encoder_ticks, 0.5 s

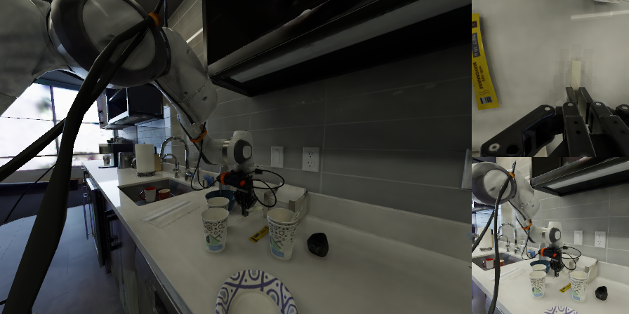R joints -17 32 23 -99 -18 129 21, 671 26 36, 2 -3 -100, 11 99 -3, 10. Camera 186 -359 340, 74 67 -10, 67 -74 0
1850,2417,2308,922,1838,3519,2286,10

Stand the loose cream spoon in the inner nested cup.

1925,2350,2306,999,1716,3318,2163,0
